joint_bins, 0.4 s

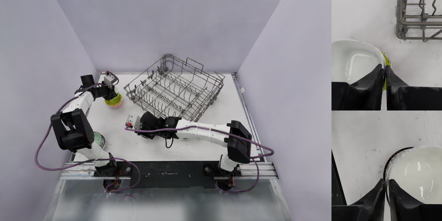R joints 68 100 77 -22 -3 -9, 167 129 148, 22 68 -70, 97 -23 8, 4. L joints 15 99 71 -21 39 40, 435 330 143, 65 -48 -59, -62 -78 -5, 3. Camera -111 10 853, 51 0 -86, 0 -100 0

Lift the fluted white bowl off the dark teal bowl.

128 128 127 129 129 128 0 128 128 128 128 128 128 0
